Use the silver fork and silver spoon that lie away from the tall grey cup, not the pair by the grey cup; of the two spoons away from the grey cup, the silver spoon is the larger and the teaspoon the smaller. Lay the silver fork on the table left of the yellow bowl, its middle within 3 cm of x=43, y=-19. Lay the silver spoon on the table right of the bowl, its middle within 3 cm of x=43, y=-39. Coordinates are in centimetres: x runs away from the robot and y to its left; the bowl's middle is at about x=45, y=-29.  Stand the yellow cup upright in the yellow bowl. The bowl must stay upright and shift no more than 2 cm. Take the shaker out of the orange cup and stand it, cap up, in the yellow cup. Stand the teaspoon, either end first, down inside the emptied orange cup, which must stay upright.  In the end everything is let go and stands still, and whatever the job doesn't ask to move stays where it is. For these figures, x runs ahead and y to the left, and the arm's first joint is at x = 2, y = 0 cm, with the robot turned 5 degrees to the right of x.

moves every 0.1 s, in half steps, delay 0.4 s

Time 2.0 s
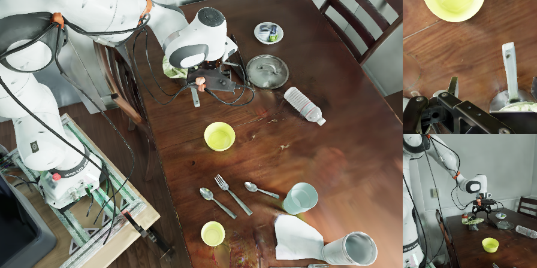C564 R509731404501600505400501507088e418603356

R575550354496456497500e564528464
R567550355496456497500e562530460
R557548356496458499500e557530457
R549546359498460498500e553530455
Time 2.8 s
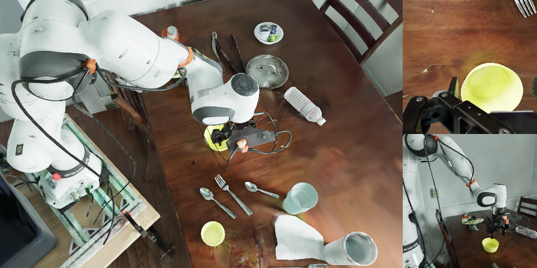C564 R529747359500600502406501466088e435610346

R522534399498470498500e529524460
R519530409498474498500e526522463
R516524419498476498500e522520467
R516520432498480498500e517516474
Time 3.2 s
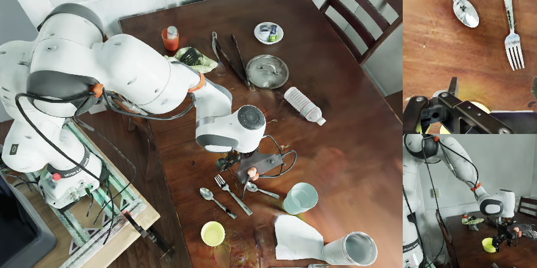C564 R531753340499600501413500451088e440613340

R515514446498484496500e513514478
R515508462498488496500e510510485
R515504476498490496500e507508489
R514500484498494498500
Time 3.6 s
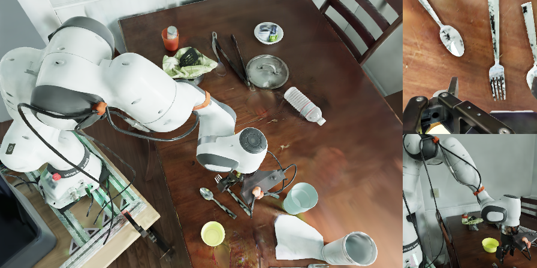C564 R531758327499600501419499441088e443615335

R515500488500494498500
R515500488
R515500488
R513500490
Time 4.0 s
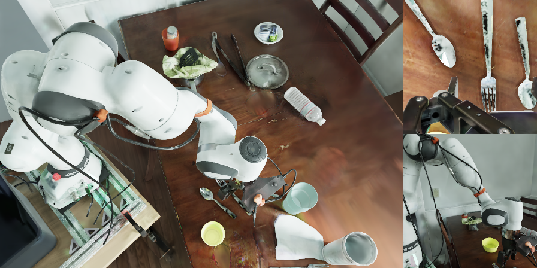C564 R531759323499600500422499438088e444616333

R507500495
R504500500
hold
R500500504
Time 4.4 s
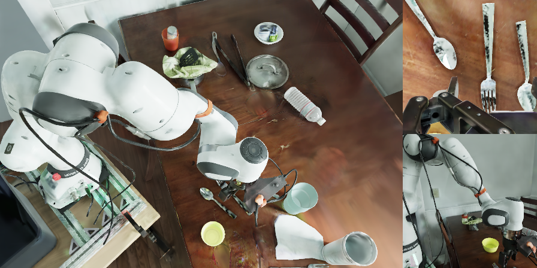C564 R532759322499600500423500437088e445617333

hold
hold
hold
hold
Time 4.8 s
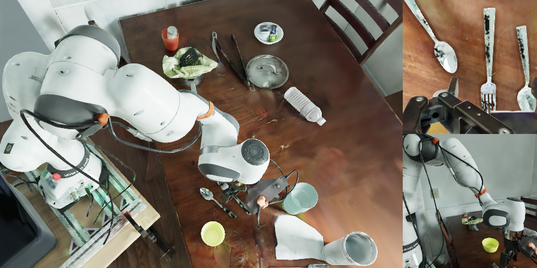C564 R533759321500600500423500436088e445617332

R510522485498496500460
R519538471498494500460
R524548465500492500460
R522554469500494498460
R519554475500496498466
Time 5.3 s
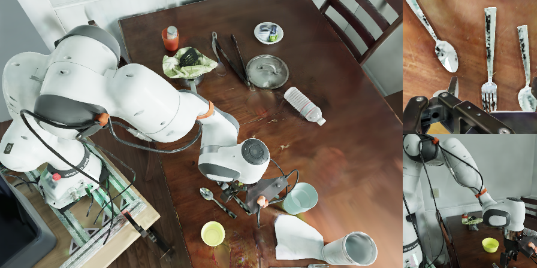C564 R533760321500600500423500436087e446618332

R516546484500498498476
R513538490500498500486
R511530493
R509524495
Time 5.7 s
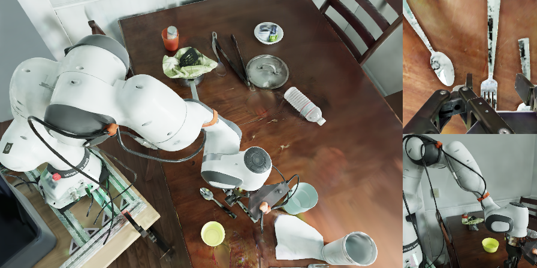C564 R535765317499600500425500434051e449621330

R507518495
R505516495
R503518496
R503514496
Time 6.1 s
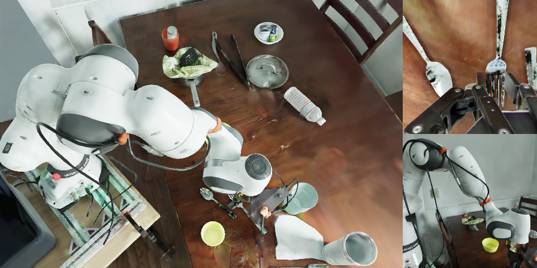C564 R536771316499600501426500433031e453625328

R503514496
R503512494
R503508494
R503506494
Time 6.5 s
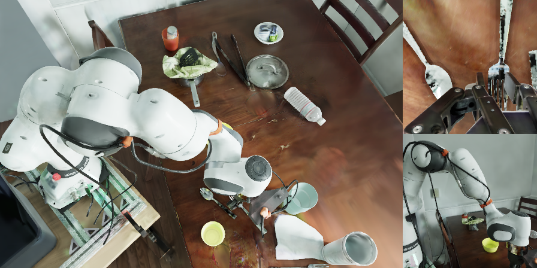C564 R536774316499600501426500433031e454627328

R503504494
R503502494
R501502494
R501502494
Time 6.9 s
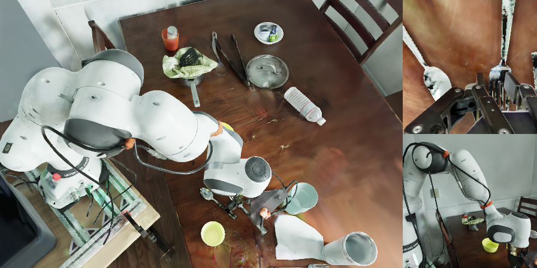C564 R536775316499600501426500433031e455628327

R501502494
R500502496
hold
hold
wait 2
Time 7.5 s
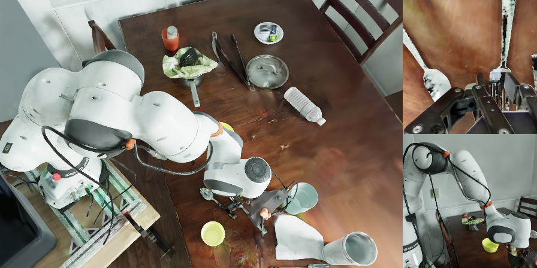C564 R537775316500600501426500433032e455628327

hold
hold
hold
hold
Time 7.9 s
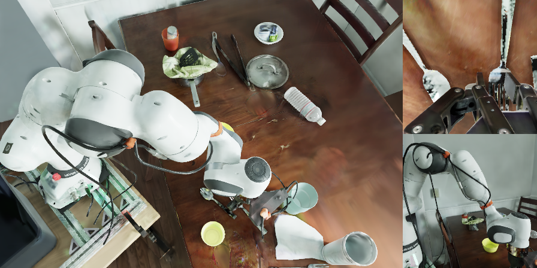C564 R537775315500600500426500433032e455628328

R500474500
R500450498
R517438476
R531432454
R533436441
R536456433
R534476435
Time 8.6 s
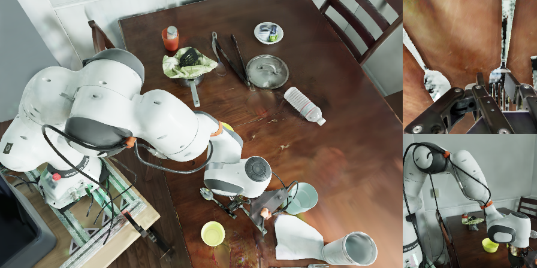C564 R538774315500600500426500433032e455628328

R532492448
R528512462504502503500
R523524475504502503500
R516526484505500505500
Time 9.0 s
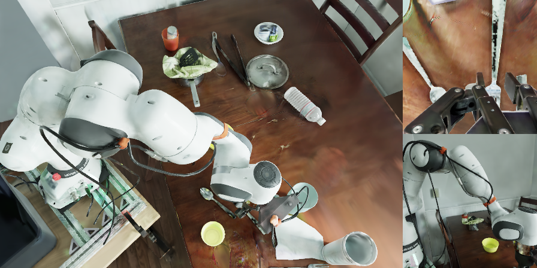C564 R543767306502600498426500433032e454627326

R513524492505500505500
R509520495504500503500
R506514497
R504506498
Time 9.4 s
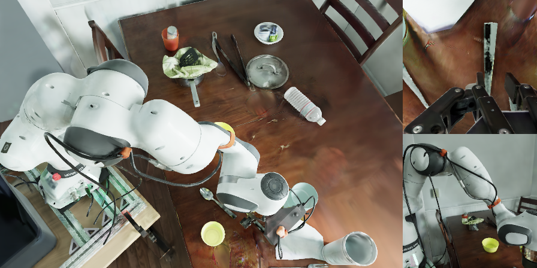C564 R547769300502600498426500433032e456631324

R504504500
R504506500
R504502500
R506502499
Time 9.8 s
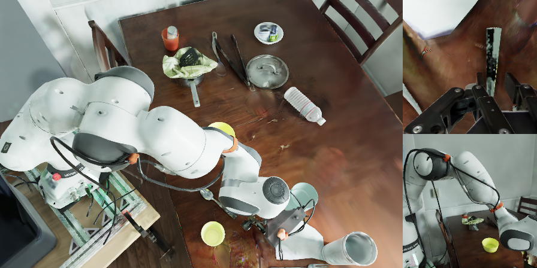C564 R548774299501600498426499433032e458634323

R506502499
R508500497
R508498497
R508494497
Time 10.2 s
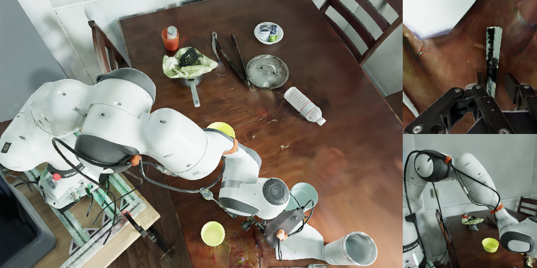C564 R547775299500600499426499433032e459635322

R508494499
R506494499
R506494499
R502496500
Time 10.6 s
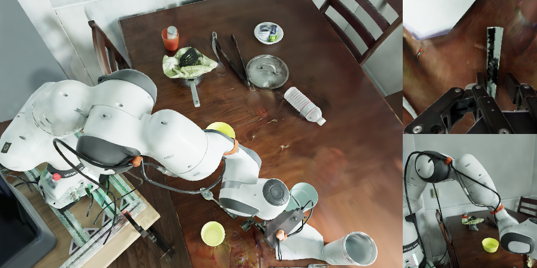C564 R547776299500600499426499433032e459636322

hold
R499498506
R499500508
R499500508
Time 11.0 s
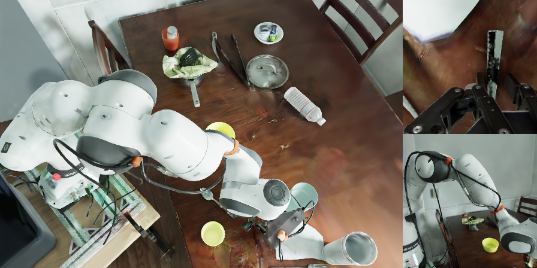C564 R548776299500600499426499433032e459636322

R499500506
hold
hold
hold
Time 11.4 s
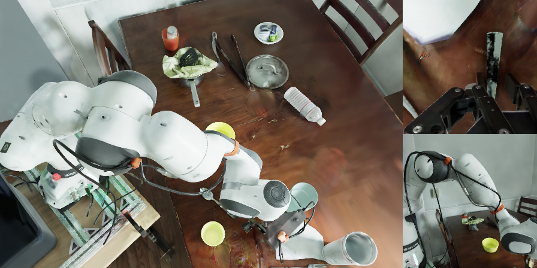C564 R549776299501600499426500433032e459636322

hold
hold
hold
R500498500500500500468
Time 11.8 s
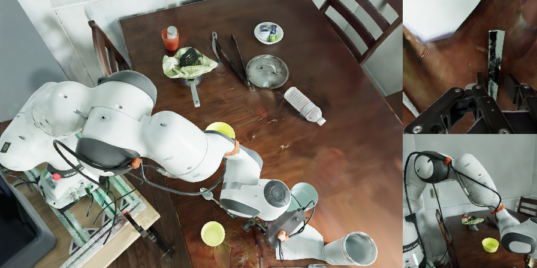C564 R548776299500600500426500433032e459636321

R500498500500500500468
R500498500500500500471
R500500500500500500481
R500500500500500500487
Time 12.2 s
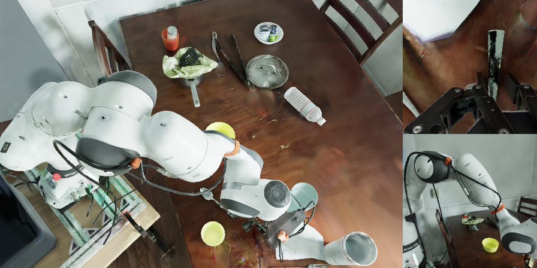C564 R548776299500600500426500433030e459636321

R500500500500500500487
R500500500500500500487
hold
hold
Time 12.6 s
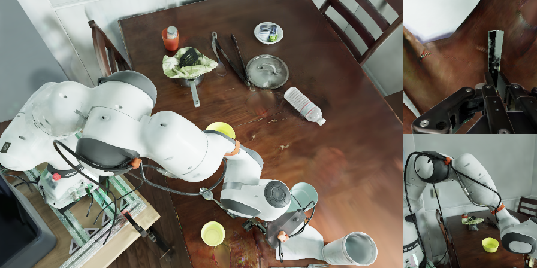C564 R548776299500600500426500433013e459636322

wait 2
R497474504
R493448509
R479434529500516500490
R465424545500532500490
R447428561498546502490
R434438571498552502490
R427446576496556502490
R422452570494556503490
R424456566494558501490
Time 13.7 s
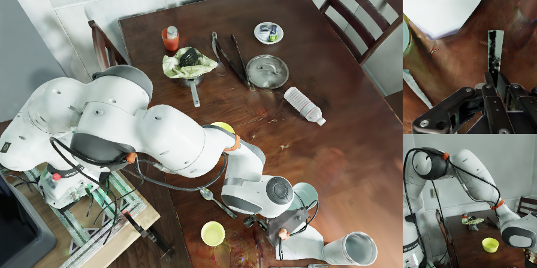C564 R549769302501600502421501439013e457632323

R425458564494558499490
R427460561494560497490
R429462561493560495490
R431464561493560495490
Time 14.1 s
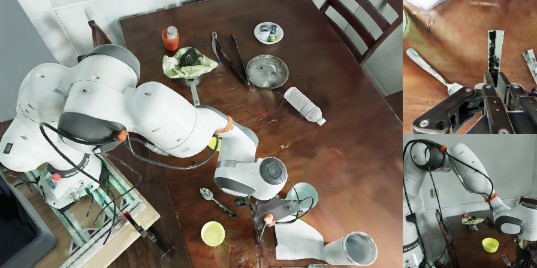C564 R542764314498600503408500461013e452625330

R431464563493560495490
R433466563493560495490
R435466562493560493490
R435468560495560493490
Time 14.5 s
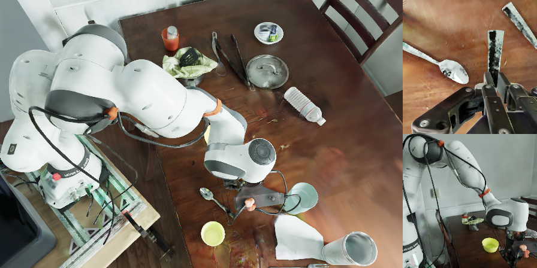C564 R534760325497600502401497487013e447619336

R435470560495560493490
R435472560495560493490
R435474560495560493490
R435478562495560493490
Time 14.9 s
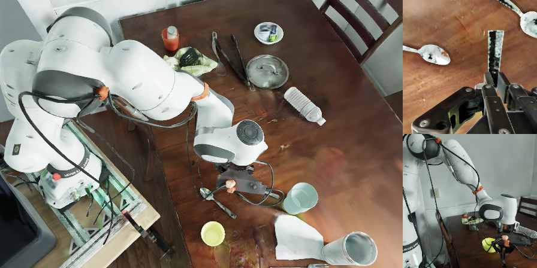C564 R527757336496600502401496515013e442614342

R437478562495560493490
R435482564497548492490
R434482569497536490490
R439484560497526490490
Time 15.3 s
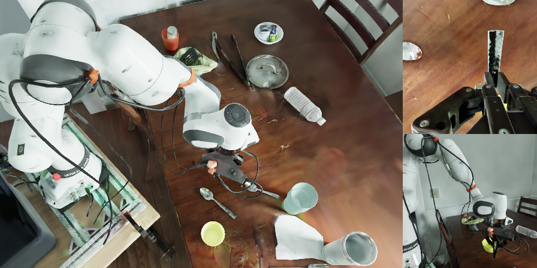C564 R519756347496600501409496541013e436610346

R439488562497518490490
R437490564499512492490
R436492568499508492490
R450492551499506492490
